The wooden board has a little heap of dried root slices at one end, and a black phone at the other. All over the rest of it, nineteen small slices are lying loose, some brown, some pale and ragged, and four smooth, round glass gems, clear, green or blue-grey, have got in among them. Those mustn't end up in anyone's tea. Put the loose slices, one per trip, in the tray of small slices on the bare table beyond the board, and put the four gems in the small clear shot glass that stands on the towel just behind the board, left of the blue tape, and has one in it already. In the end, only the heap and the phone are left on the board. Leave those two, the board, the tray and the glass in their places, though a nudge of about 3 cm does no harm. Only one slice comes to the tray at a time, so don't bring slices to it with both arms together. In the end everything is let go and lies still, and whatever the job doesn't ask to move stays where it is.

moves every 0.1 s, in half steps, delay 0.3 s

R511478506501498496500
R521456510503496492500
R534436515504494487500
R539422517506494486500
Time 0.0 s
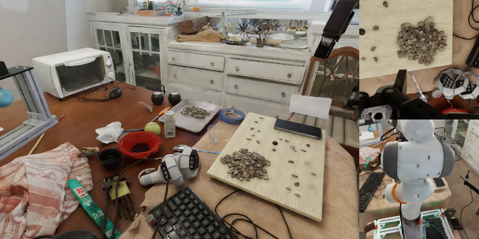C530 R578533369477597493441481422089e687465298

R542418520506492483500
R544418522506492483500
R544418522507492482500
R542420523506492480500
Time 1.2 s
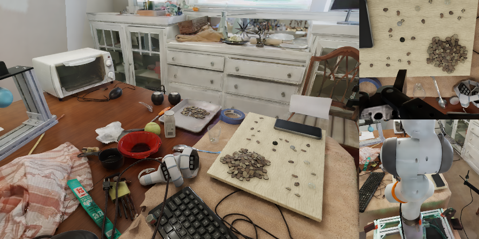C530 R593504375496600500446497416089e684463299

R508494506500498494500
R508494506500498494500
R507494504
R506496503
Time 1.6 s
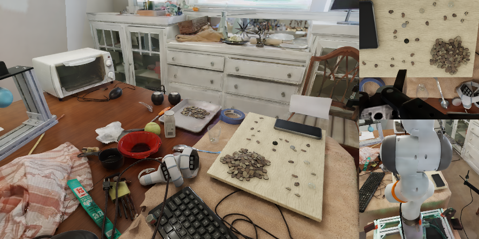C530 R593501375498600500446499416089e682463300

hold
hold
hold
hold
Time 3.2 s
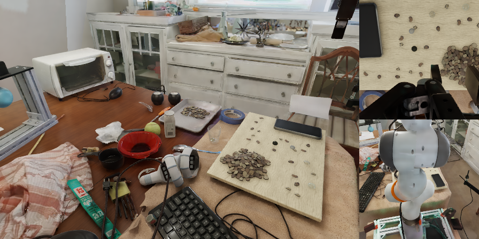C530 R593524382503600499445501416031e679461302

R487602524503502506500
R487600524503502506500
R487600524503502506500
R487600524503504506500
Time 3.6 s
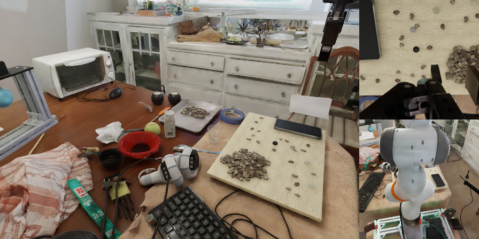C530 R591537386503600499444500417031e676460304

R487600524503504506500
R488600522503504506500
R488600522503502506500
R488600522503502506500
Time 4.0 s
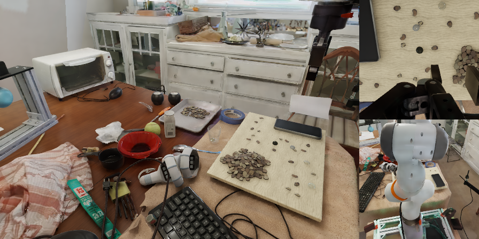C530 R590551389502600499444501417031e672458307

R488598522503502506500
R488598522501504504500
R487598524501504504500
R487598524501504504500
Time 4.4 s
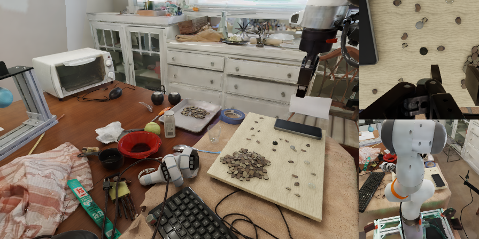C530 R589565393502600499443501418031e666457312

R486598522503504506500
R484598521501504507500
R486572511501504507500
R487566510498504507500
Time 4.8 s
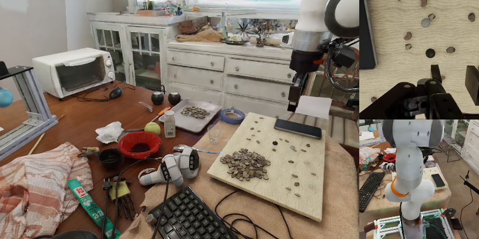C530 R588578397503600500442502418031e658456319

R486558508500506508500
R484554510500506508500
R486540508501504507500
R486534505501504507500
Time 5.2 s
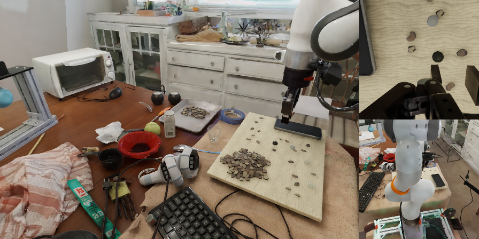C530 R587590399503600500442502418031e649457326

R486528505501504507500
R484526507501504507500
R484524507501504507500
R486522505501504507500
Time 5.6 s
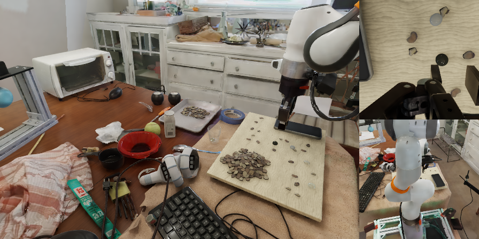C530 R587596400503600499442501419031e644458329

R486520505503504506500
R486520505503506506500
R486518505503506506500
R487512504501506507500
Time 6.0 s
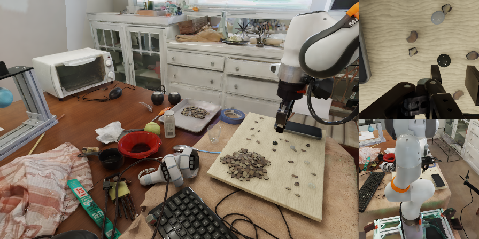C530 R587600401503600499442501419031e641458332

R487506501501504507500
R487502501501504507500
R489500500503504506500
R489498500503504506500
